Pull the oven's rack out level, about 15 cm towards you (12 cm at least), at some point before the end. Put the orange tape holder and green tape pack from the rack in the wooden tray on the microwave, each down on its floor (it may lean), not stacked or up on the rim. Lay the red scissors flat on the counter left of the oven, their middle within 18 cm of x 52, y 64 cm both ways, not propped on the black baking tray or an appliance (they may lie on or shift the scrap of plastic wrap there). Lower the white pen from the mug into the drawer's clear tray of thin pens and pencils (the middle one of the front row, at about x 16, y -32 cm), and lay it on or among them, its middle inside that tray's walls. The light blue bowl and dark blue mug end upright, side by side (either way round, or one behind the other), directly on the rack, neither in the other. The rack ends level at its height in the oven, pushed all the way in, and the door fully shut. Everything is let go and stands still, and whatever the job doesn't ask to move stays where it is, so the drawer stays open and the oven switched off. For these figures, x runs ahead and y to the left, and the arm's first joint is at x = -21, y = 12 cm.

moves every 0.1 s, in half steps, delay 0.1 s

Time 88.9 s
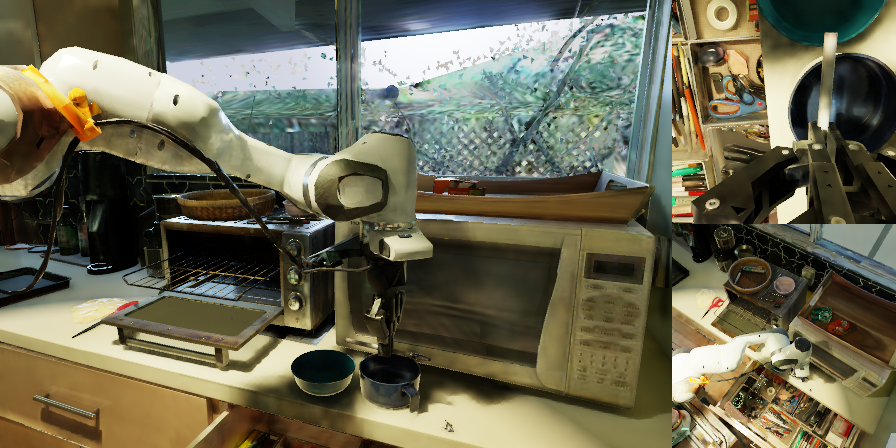C511 R519585409499600500548501588008e412498359

R505502503
R505502503
R505502503
R505502503
R501502471
R496502442501498498493
R488500413
R487496424
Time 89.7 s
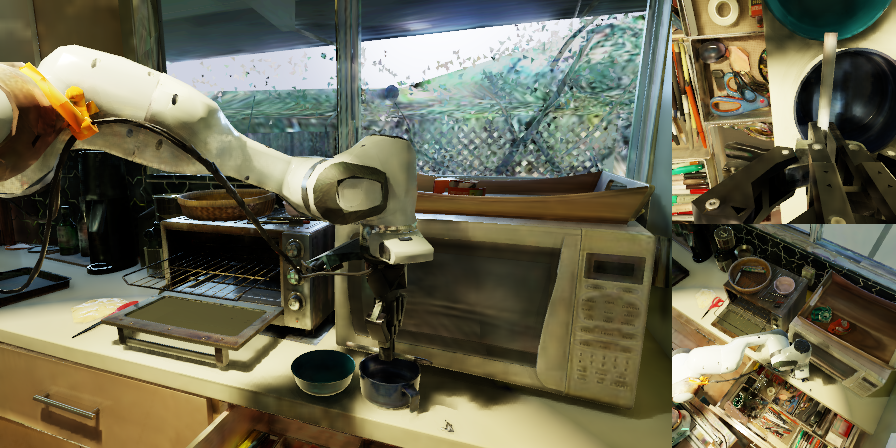C511 R520586406500600500548500588008e411497358

R481492418502494501493
R480492416502494501493
R479494406502492501493
R482496426
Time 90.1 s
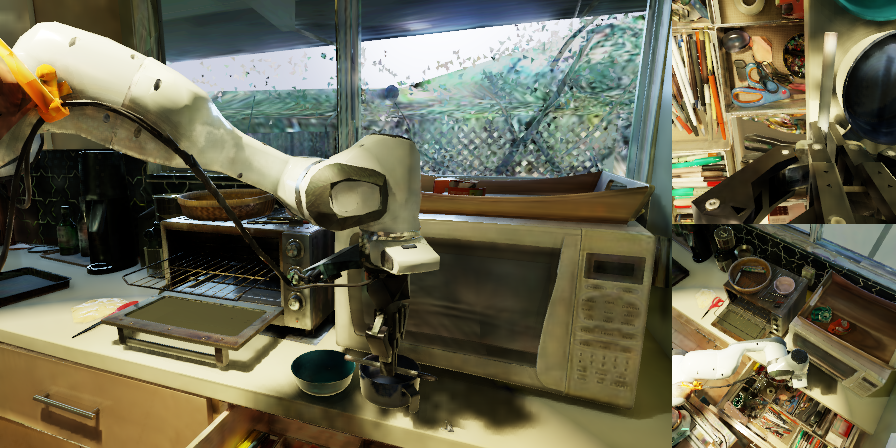C511 R518586394500600500546501589008e409491353

R482498421
R482502417501494498493
R480504407501494498493
R484502426
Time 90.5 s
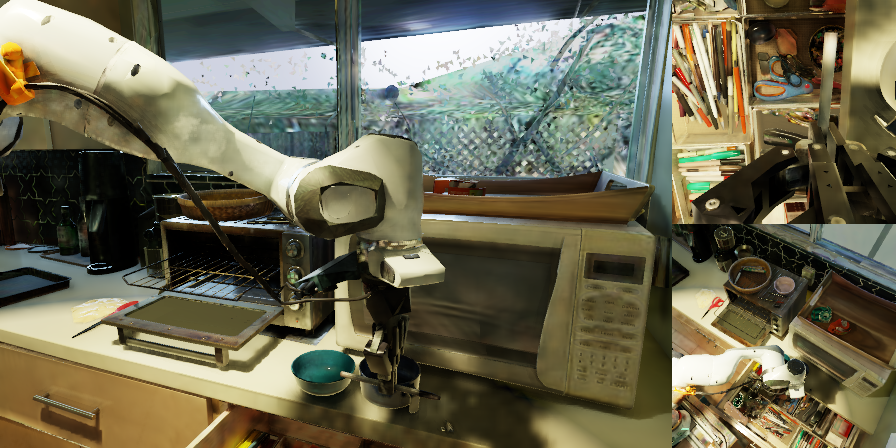C511 R516586383500600499544501590008e406487349

R482512426
R483522424503494499493
R483532415503494499493
R487526433
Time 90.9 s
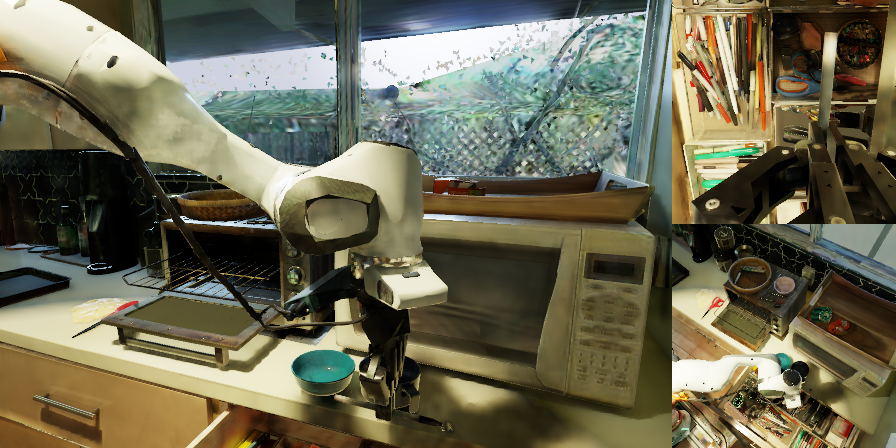C511 R514589372500600500542500591008e404484345

R487536437
R488546444
R487560442503496499493
R492546455
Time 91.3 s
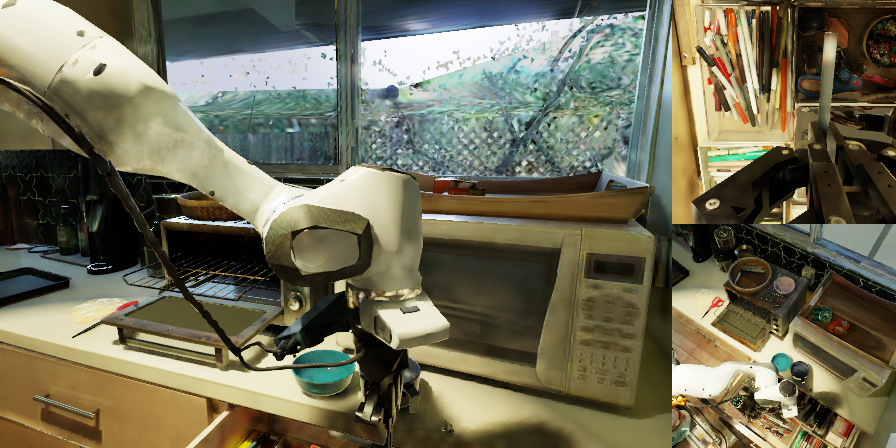C511 R512596363500600499541501591008e403483342

R494554463
R498564472
R498580472
R504568479
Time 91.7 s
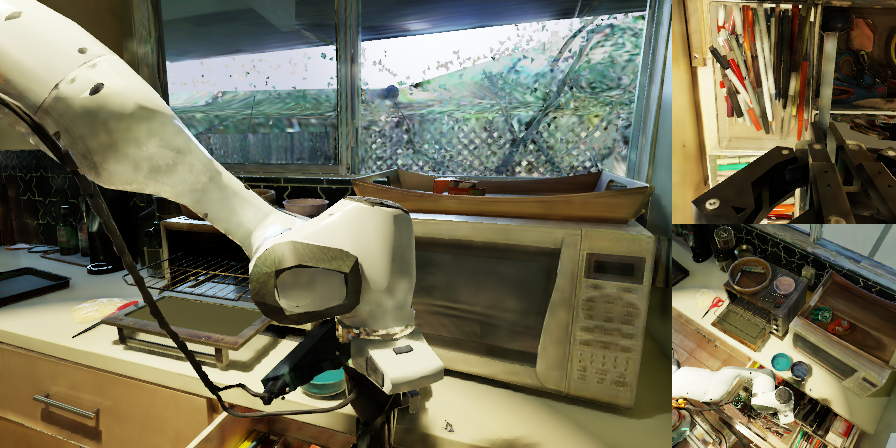C511 R509604358500600499539501592008e404483342

R506576480
R508580484
R508590484
R510572485
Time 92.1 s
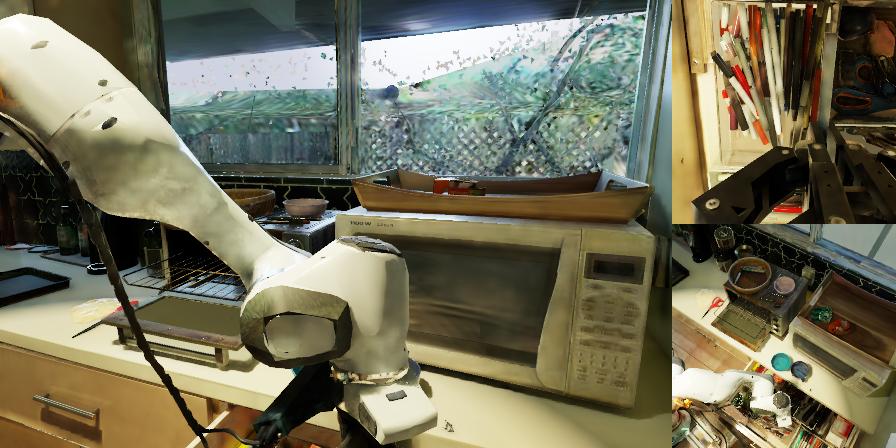C511 R507615355500600499539501592008e407486343

R510578485
R512582486
R511588483
R512570486
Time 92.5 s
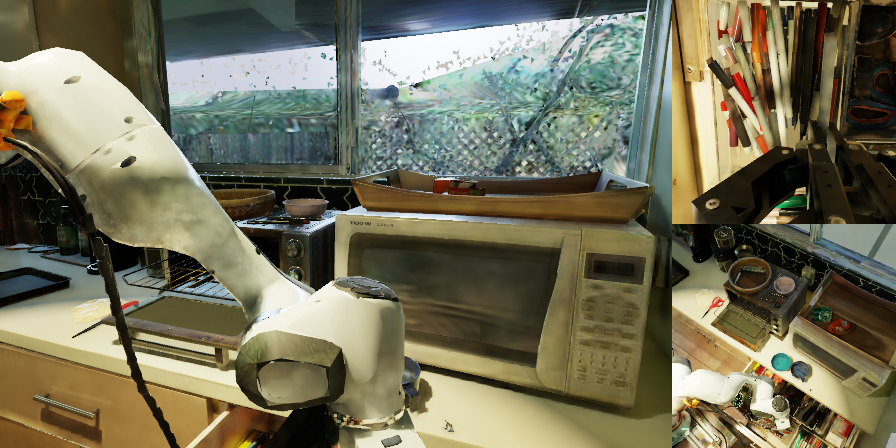C511 R505626353499600499539501592008e411490345

R515568488
R517560493
R518556496
R520548497
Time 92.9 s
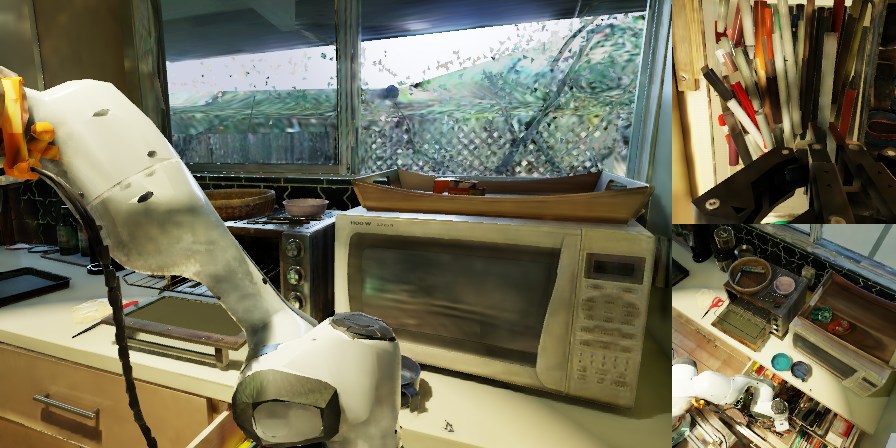C511 R504635351499600499539501592008e415494347

R521542498
R523538498
R526534498
R526532498
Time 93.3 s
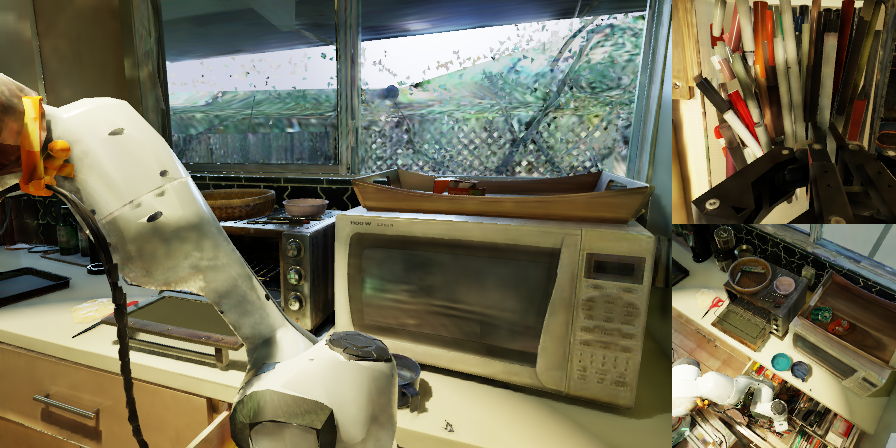C511 R504640351499600499539501592008e417496347

R528532498
R528532498
R528532498
R528526498
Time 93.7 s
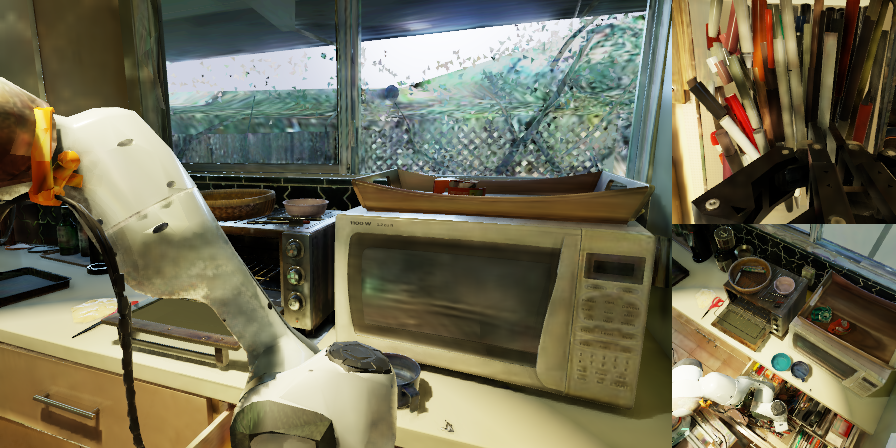C511 R504643351499600499539501592008e419498348

R528520498
R528516498
R526512498
R521510498
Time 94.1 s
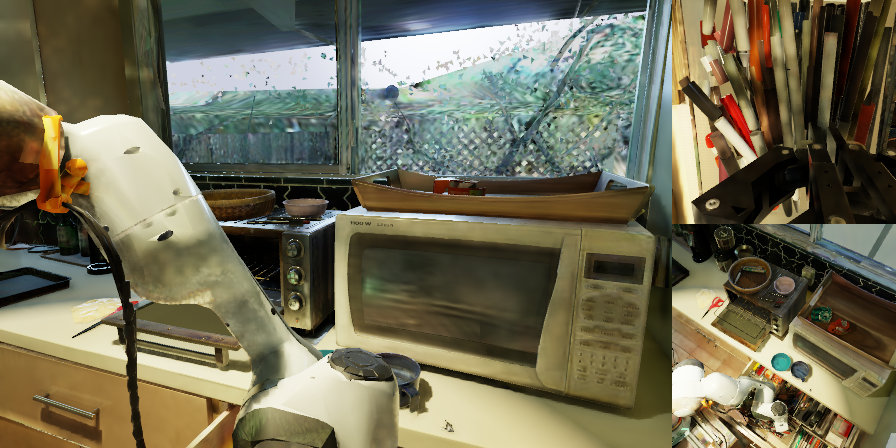C511 R505645351500600500539501592008e420499348

R514508498
R506506501
hold
R498500504
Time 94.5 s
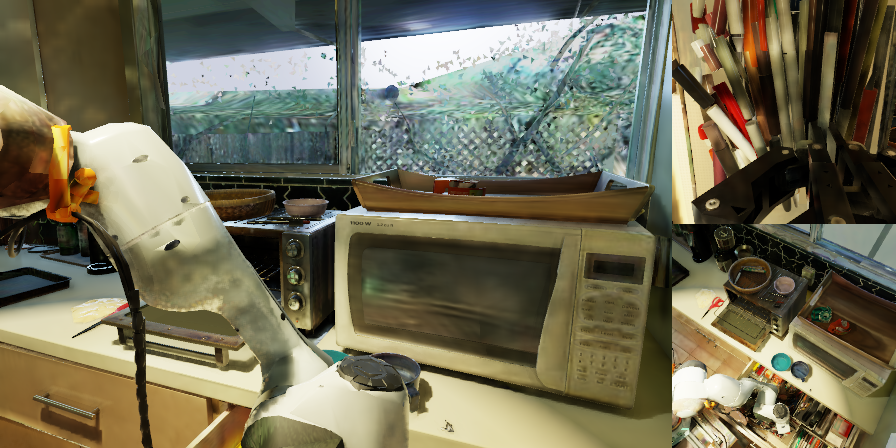C511 R507647351500600501540499592008e422501348

R496496503
R496496500
R496496498
R496496498
R496496498
R496496500
R496496498
R496496498
R496496500499500502519
